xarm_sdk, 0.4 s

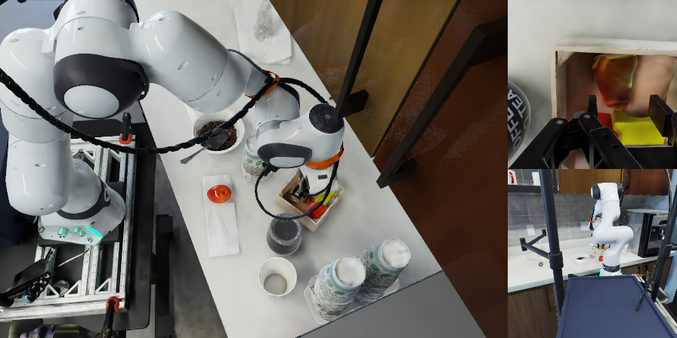R 567 6 57, 0 -1 -100, 65 76 -1, 53. Camera 396 -418 1049, 3 45 -89, 100 -7 0
arm.set_servo_cartesian([567.1, 6.0, 57.4, -179.6, 0.0, 139.4])
arm.set_gripper_position(511)

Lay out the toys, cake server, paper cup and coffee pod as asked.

arm.set_servo_cartesian([569.1, 6.9, 58.3, -179.9, -0.1, 139.2])
arm.set_gripper_position(507)
